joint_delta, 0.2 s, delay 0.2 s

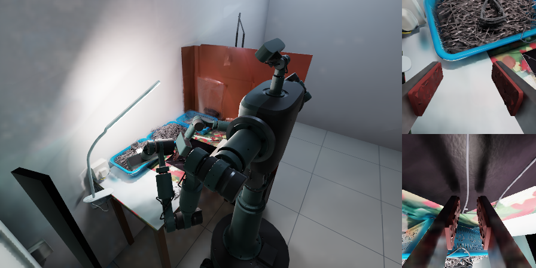R joints 134 -131 71 46 -5 -70 -12, 489 57 29, 31 43 -85, -78 62 3, 15. L joints -100 -90 125 -128 6 97 -16, 499 283 147, 61 -19 -77, -29 -96 0, 46. Camera -176 701 826, 48 -67 -56, -81 -59 0

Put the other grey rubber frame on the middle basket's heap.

R486506500509500504486501 L500500500500500500500499
